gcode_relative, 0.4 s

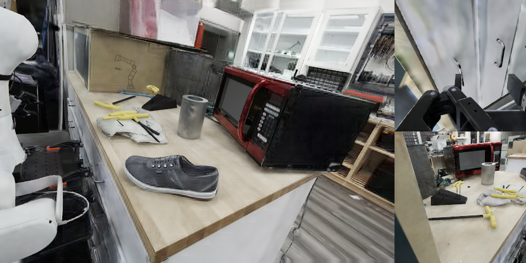R 99 542 -94, 80 47 -38, -49 14 -86, 61. Camera 127 -662 311, 61 70 -37, 78 -59 19

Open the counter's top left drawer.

G91 G1 X38.6 Y30.0 Z-7.0 A0.0 B-5.1 C9.1 S45.6
